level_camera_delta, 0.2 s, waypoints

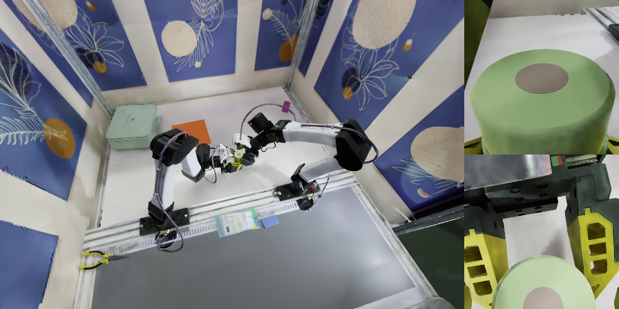R 40 717 487, -66 75 -4, -4 2 100, 74. L 37 757 487, 97 15 21, 21 3 -98, 50. Camera 813, 1 83 56, 100 -1 0

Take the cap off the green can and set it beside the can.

R500500504502501500500 L495516504491495505459
